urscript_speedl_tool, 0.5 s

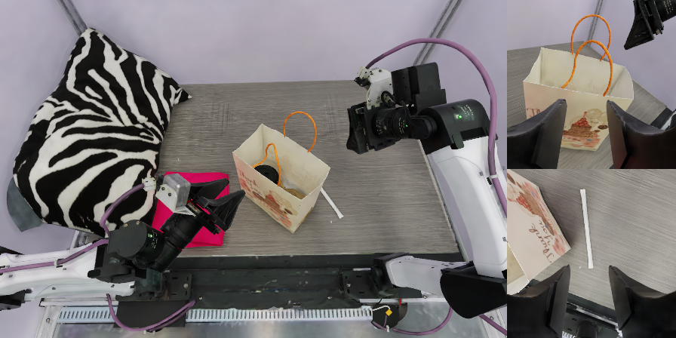R 232 549 389, -28 76 59, 92 3 39, 44. L -60 517 252, 63 -14 77, 72 -26 -64, 44. Camera 856, -2 87 50, 100 3 0

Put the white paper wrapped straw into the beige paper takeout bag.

speedl(in_tool([0.023, -0.005, 0.139, 0.01, -0.41, -0.04]), a=5) # right
rq_move(127) # right
speedl(in_tool([0.044, -0.100, -0.022, 0.29, -0.29, 0.02]), a=5) # left
rq_move(126) # left
